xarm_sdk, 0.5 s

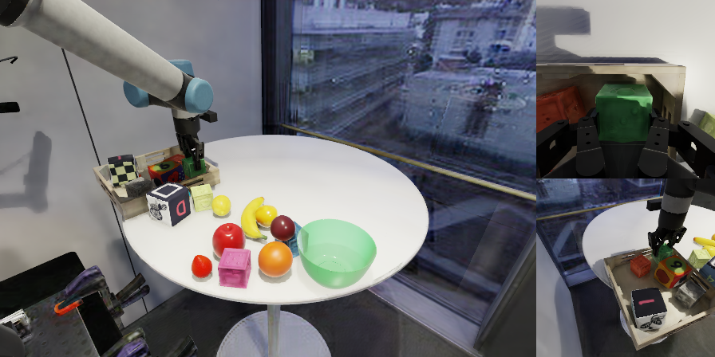R 572 260 67, 1 0 -100, -7 -100 0, 45. Camera 162 -475 452, 63 61 -48, 70 -72 0
arm.set_servo_cartesian([572.4, 260.1, 67.5, -179.8, -0.4, -3.9])
arm.set_gripper_position(448)

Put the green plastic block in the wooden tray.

arm.set_servo_cartesian([571.7, 260.6, 44.6, -179.9, -0.1, -3.9])
arm.set_gripper_position(46)
